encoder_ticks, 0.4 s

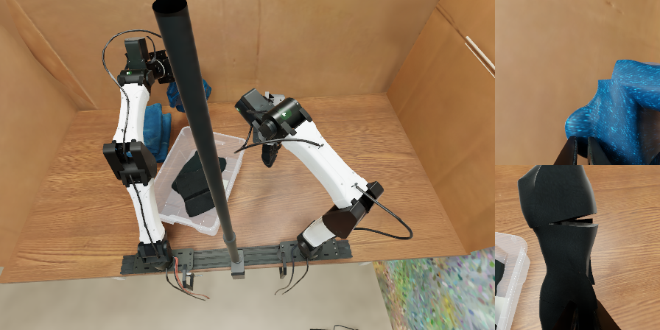R joints 39 83 103 -86 31 42, 283 -135 339, 59 -19 -78, -18 -98 9, 9. L joints 0 126 137 -35 26 80, 615 175 354, 81 -44 -38, -48 -15 -86, 9. Camera -189 -31 926, 52 -3 -85, -7 -100 -1
2497,2993,3216,1067,2401,2521,9,2046,3486,3605,1651,2342,2960,9

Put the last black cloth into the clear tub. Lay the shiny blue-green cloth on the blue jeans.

2584,3058,3292,1073,2354,2546,0,2125,3504,3604,1681,2397,3001,0
